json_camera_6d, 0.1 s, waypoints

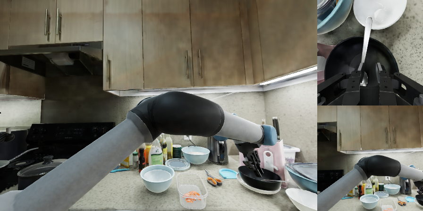R 496 329 571, 36 91 -21, -80 19 -56, 24. Camera 398, -3 -100 7
{"arm": {"position": [0.496, 0.329, 0.571], "rotation": [0.473, -0.374, -0.798, -0.803, 0.191, -0.565], "gripper": 0.024}}

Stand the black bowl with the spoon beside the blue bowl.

{"arm": {"position": [0.470, 0.296, 0.550], "rotation": [0.661, -0.196, -0.724, -0.704, 0.171, -0.689], "gripper": 0.024}}
